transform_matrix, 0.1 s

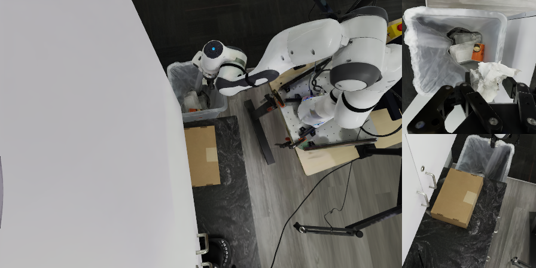R 477 -346 335, 0 -1 -100, 19 98 -1, 53. Camera 647 -19 1367, -3 -8 -100, -94 35 0
matrix: -0.982 0.188 0.005 0.477 0.188 0.982 -0.008 -0.346 -0.006 -0.007 -1.000 0.335; gripper: 0.053

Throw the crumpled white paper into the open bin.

matrix: -0.975 0.221 0.000 0.483 0.221 0.975 0.004 -0.355 0.001 0.004 -1.000 0.330; gripper: 0.087
